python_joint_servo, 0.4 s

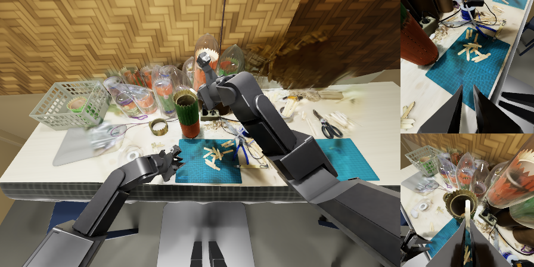R joints -31 11 39 -108 -28 -7 72, 566 23 302, 57 53 -62, 68 -74 0, 8. L joints -9 -25 -16 106 21 -38 -43, 393 104 95, 37 -63 -69, -86 -51 0, 20. Torso joints 40. Base. Camera 221 26 614, 51 0 -86, -1 -100 0
right.servo_j([-0.541, 0.193, 0.688, -1.892, -0.493, -0.125, 1.255])
right.gripper.move(0.008)
left.servo_j([-0.162, -0.438, -0.283, 1.854, 0.361, -0.667, -0.747])
left.gripper.move(0.020)
torso.move(0.040)
base.move(0.000, 0.000, 0.000)

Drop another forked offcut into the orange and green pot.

right.servo_j([-0.573, 0.149, 0.726, -1.824, -0.478, -0.128, 1.224])
right.gripper.move(0.000)
left.gripper.move(0.021)
base.move(0.000, 0.000, -0.001)
